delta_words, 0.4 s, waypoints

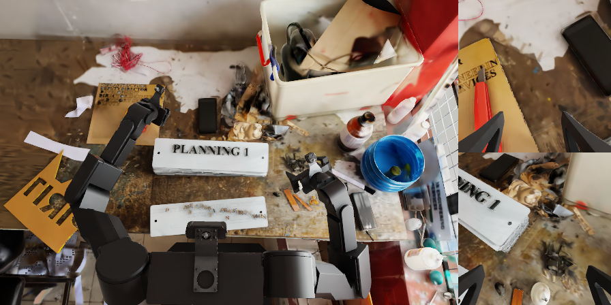R 255 1039 357, -38 62 68, 86 -4 51, 99. L -247 1108 609, 24 81 53, 88 5 -47, 57. Camera 1234, 1 93 37, 100 -1 0

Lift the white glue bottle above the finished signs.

R right 54 down 22 near 43 tipnear 8 ccw 11 tipright 4 close 17 L right 65 up 37 near 66 tipaway 12 cw 17 tipright 13 open 7
